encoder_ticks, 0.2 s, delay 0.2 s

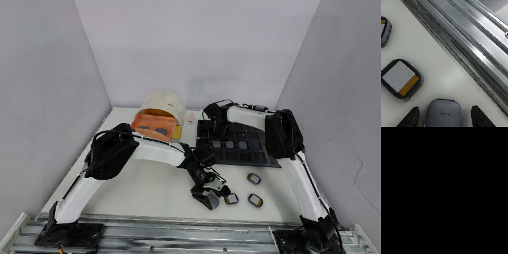R joints 34 138 116 -56 9 35, 445 -133 39, 26 -1 -97, 3 100 -1, 52. L joints -63 133 93 -29 40 57, 131 -94 27, -44 -53 -73, -78 63 2, 62. Camera -174 2 672, 75 1 -66, 2 -100 2
2432,3623,3373,1415,2154,2444,52,1332,3560,3109,1715,2499,2693,62

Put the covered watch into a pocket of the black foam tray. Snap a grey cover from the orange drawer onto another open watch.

2432,3619,3392,1392,2154,2444,47,1334,3518,3140,1634,2492,2686,64
